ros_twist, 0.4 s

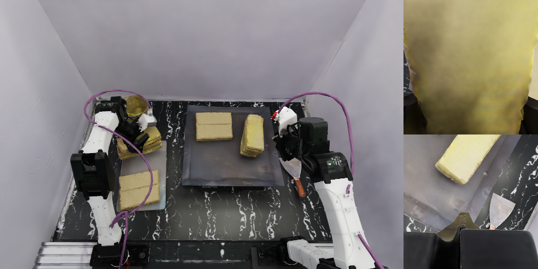R 309 -248 304, 72 23 -66, 46 -87 20, 0. L 421 280 99, 9 -46 -88, -88 -45 15, 67. Camera -82 31 985, 53 -2 -85, 0 -100 3

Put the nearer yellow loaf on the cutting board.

right_twist: {linear: {x: 0.000, y: 0.000, z: 0.000}, angular: {x: 0.00, y: 0.00, z: 0.00}}
right_gripper: {position: 0.000}
left_twist: {linear: {x: 0.005, y: -0.001, z: -0.061}, angular: {x: -0.01, y: 0.02, z: 0.00}}
left_gripper: {position: 0.064}
